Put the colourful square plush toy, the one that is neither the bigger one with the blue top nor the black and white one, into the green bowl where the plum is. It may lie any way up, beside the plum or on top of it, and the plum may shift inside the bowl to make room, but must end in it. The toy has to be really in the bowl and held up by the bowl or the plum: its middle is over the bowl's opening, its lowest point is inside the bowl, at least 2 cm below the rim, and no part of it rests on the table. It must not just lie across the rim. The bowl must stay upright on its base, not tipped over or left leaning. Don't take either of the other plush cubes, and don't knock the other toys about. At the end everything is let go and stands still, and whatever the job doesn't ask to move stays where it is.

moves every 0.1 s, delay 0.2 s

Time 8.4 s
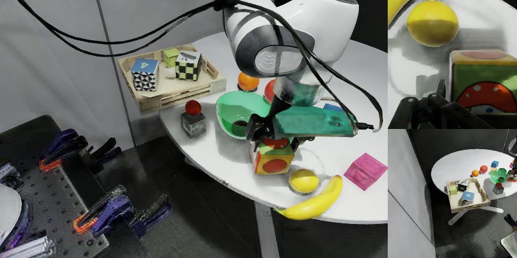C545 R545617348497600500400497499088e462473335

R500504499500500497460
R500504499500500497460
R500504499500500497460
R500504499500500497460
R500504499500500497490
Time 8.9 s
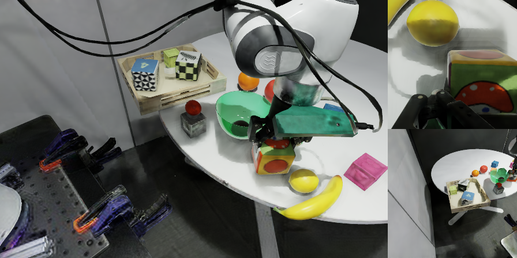C545 R545617348497600500400497498075e462473335

R500504499500500497490
R500504499500500497490
R500494499500500497490
R500483499500500497490
R499464499500500497490
R498447499
R493431499
R488421500
R482419506
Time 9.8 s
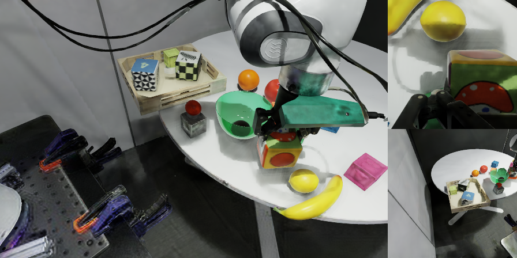C545 R548609349499600501400499498075e459469333

R477421512
R469448529
R462475544
R461504549
R463523548
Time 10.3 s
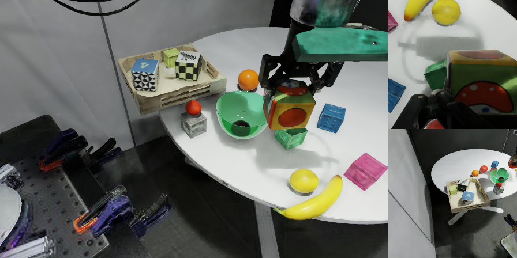C545 R546582355500600502400500497075e448456328

R470528540
R480527533498501498490
R488521525499501497490
R493516521499502496490
R497510515500502496490
